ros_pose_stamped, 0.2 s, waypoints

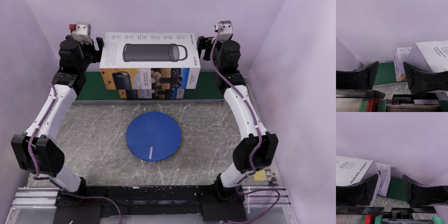R 507 -225 420, 98 19 2, 19 -98 1, 80. L 510 231 393, 99 -12 -6, -12 -99 1, 80. Camera -184 -18 956, 55 -6 -83, -4 -100 5
right_pose: {position: {x: 0.5065, y: -0.2253, z: 0.4198}, orientation: {x: -0.695, y: -0.069, z: -0.713, w: 0.065}}
right_gripper: {position: 0.0796}
left_pose: {position: {x: 0.5099, y: 0.2314, z: 0.3930}, orientation: {x: 0.728, y: -0.037, z: 0.684, w: 0.045}}
left_gripper: {position: 0.0800}

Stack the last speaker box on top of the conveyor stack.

right_pose: {position: {x: 0.5179, y: -0.1791, z: 0.4475}, orientation: {x: -0.687, y: -0.084, z: -0.716, w: 0.096}}
right_gripper: {position: 0.0848}
left_pose: {position: {x: 0.5224, y: 0.1829, z: 0.4215}, orientation: {x: 0.721, y: -0.058, z: 0.687, w: 0.074}}
left_gripper: {position: 0.0854}
